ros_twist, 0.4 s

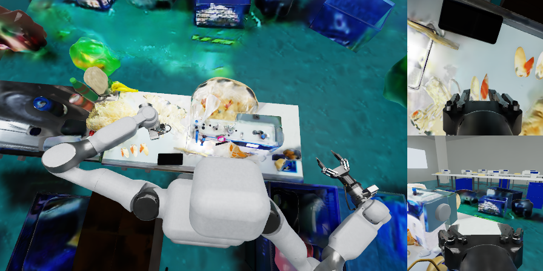R 295 -570 215, 84 47 -26, 49 -87 1, 88. L 381 303 64, 9 4 -100, -36 93 0, 39. Camera 22 18 1155, 32 2 -95, 9 -100 1

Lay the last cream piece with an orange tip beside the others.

right_twist: {linear: {x: 0.000, y: 0.000, z: 0.000}, angular: {x: 0.00, y: 0.00, z: 0.00}}
right_gripper: {position: 0.088}
left_twist: {linear: {x: -0.178, y: 0.080, z: -0.044}, angular: {x: 0.00, y: 0.01, z: 0.05}}
left_gripper: {position: 0.027}
